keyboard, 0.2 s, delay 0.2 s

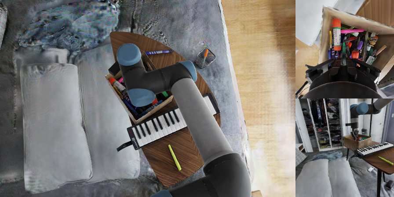R -48 1018 294, 3 99 -12, 63 7 77, 8. Camera 1106, 0 97 24, 100 0 0

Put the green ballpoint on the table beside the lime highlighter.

> a1 r21 w1 x8
